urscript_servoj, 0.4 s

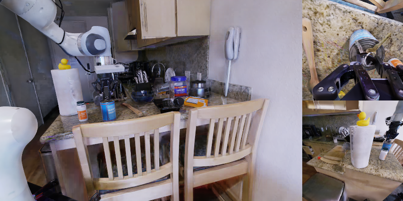R joints 30 -11 -31 -127 -1 119 -53, 501 2 127, 2 6 -100, -80 60 2, 32. Camera -165 -552 330, 88 39 -27, 39 -92 -6
servoj([0.5312, -0.1958, -0.5324, -2.2203, -0.0222, 2.0780, -0.9235])
rq_move(162)

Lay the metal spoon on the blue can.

servoj([0.5313, -0.1943, -0.5311, -2.2304, -0.0313, 2.1096, -0.9116])
rq_move(255)
